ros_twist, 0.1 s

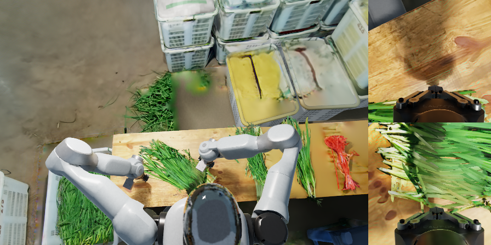R 333 -41 10, 0 1 -100, 54 84 0, 0. L 249 318 10, 0 -1 -100, 38 93 -1, 0. Camera 22 51 1371, 40 3 -92, 2 -100 -2

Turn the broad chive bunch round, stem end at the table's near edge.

right_twist: {linear: {x: -0.037, y: -0.006, z: -0.002}, angular: {x: 0.01, y: -0.04, z: -0.29}}
right_gripper: {position: 0.000}
left_twist: {linear: {x: 0.087, y: 0.027, z: -0.004}, angular: {x: 0.02, y: 0.04, z: -0.20}}
left_gripper: {position: 0.000}
